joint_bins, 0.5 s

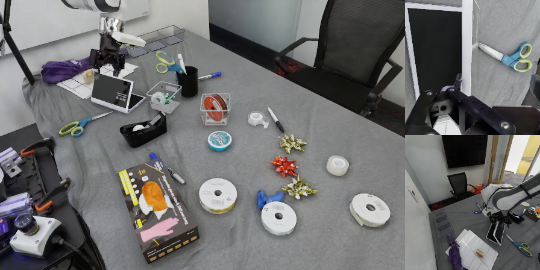R joints 11 36 17 -102 -10 106 -84, 458 222 114, -46 -22 -86, -78 -37 51, 88. Camera 265 -721 615, 40 62 -67, 81 -58 -6

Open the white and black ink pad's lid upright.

117 72 133 30 133 235 125 255
